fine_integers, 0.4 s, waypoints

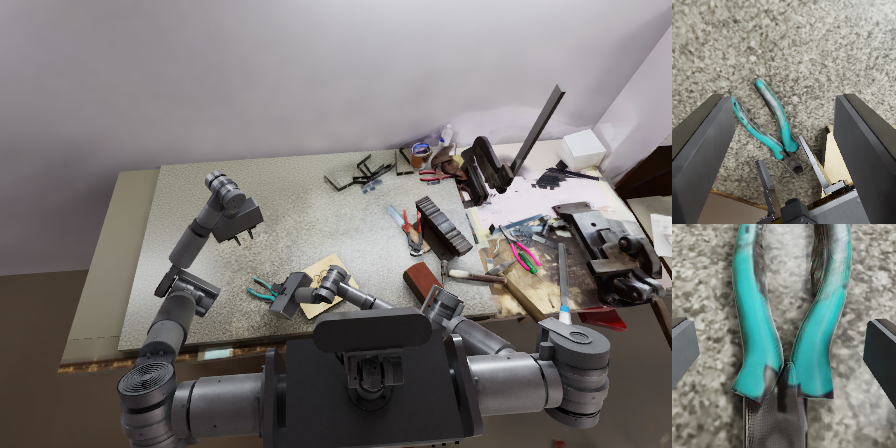R 396 255 32, 34 61 -71, 87 -50 -1, 62. L 522 322 210, 0 -1 -100, 46 -89 1, 37. Camera -95 45 1246, 53 -2 -85, -7 -100 -2
39567,25527,3230,-22510,-12940,-9115,6212,52191,32162,20956,30435,7397,41,3651

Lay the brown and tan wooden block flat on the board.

39154,13721,11975,-24424,-11002,-7978,7960,52193,32161,20958,30434,7396,43,3532
